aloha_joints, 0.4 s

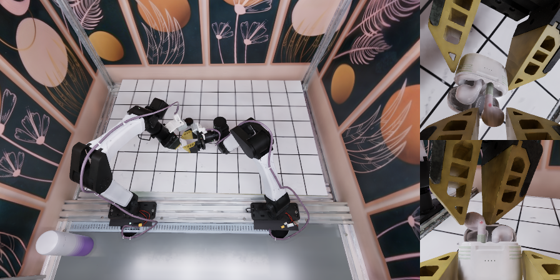R joints 36 130 59 72 -71 1, 280 89 104, -28 96 0, 96 28 -1, 45. L joints -23 89 70 -59 24 23, 259 119 131, -1 -44 -90, -76 -58 29, 15. Camera -186 -53 947, 49 2 -87, 1 -100 -2
[-0.404, 1.562, 1.214, -1.031, 0.420, 0.408, 0.17, 0.634, 2.276, 1.033, 1.250, -1.233, 0.017, 0.48]

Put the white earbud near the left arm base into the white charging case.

[-0.418, 1.592, 1.229, -1.011, 0.415, 0.394, 0.12, 0.634, 2.277, 1.032, 1.250, -1.232, 0.020, 0.33]
